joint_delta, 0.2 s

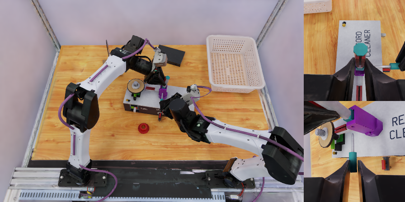R joints 54 76 41 7 33 66, 284 -29 168, 87 27 -41, -11 -71 -69, 12. L joints -27 118 106 -44 60 52, 367 -30 206, -15 -90 -41, -99 16 2, 16. Camera -171 17 974, 50 1 -87, 1 -100 0

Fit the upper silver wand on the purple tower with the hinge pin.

R500500500500501500488 L500500500500500500484
